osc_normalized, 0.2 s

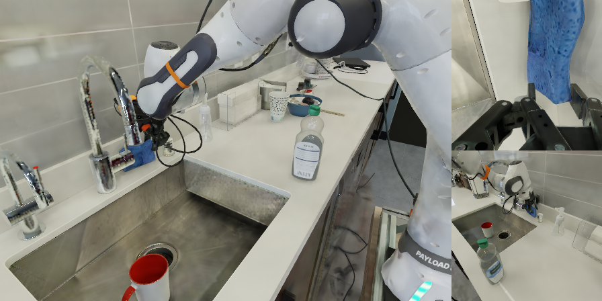R 784 -38 64, 35 -9 -93, 90 -25 36, 42. Camera 172 549 477, 43 -77 -48, -87 -49 0

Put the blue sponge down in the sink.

[0.001, 0.030, -0.003, -0.006, -0.007, -0.002, 0.05]
